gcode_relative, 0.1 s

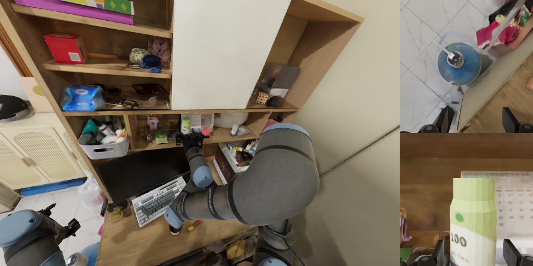R 628 -163 526, 100 0 -1, 0 -100 1, 70. L 334 379 222, 12 12 -98, 70 -71 0, 65. Camera 76 0 971, 72 -33 -61, -29 -94 15

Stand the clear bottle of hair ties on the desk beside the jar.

T1 G91 G1 X0.0 Y-0.3 Z1.4 A0.0 B2.4 C0.0 S70.1
T2 G91 G1 X0.0 Y0.0 Z0.0 A0.0 B0.0 C0.0 S63.9
